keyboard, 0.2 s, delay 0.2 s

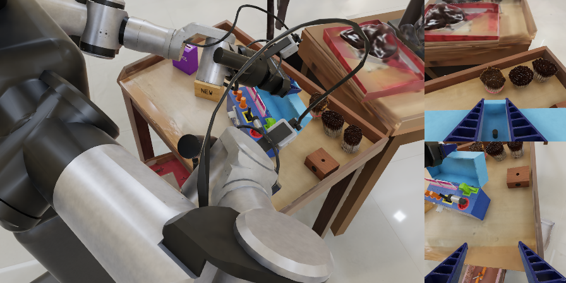R 104 661 461, 36 71 60, 62 30 -72, 69. L 225 703 745, 81 52 26, 31 0 -95, 30. Camera 853, 0 79 62, 100 0 0

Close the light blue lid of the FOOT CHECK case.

L> a18 r17 s5 x7
